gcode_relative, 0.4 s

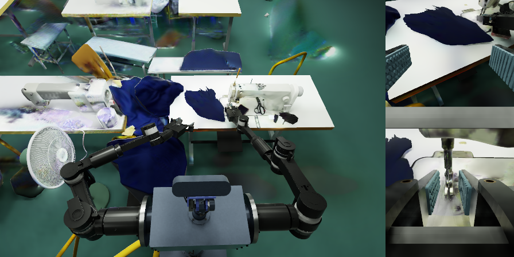R 863 -294 20, 91 3 -41, 4 -100 0, 23. L 614 32 172, 73 -44 -53, -47 -88 8, 84. Camera -136 38 1234, 55 -3 -84, -3 -100 2

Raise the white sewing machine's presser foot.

T1 G91 G1 X-0.2 Y0.7 Z-0.4 A-0.1 B0.0 C-0.1 S23.8
